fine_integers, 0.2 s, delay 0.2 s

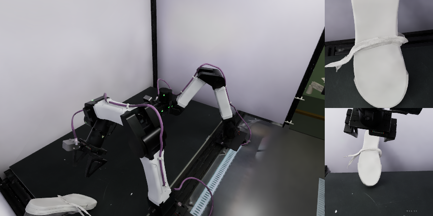R 317 73 206, 2 100 5, 100 -2 -1, 87. L 296 404 199, -6 75 -66, 99 -5 -15, 87. Camera -208 594 740, 51 -67 -54, -80 -60 -1
31674,7277,20568,-11957,-11573,-12399,8740,29560,40378,19865,-17869,-15815,-6457,8664

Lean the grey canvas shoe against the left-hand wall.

31690,7262,20571,-11959,-11572,-12404,8740,29464,40332,20008,-17762,-15831,-6451,8692
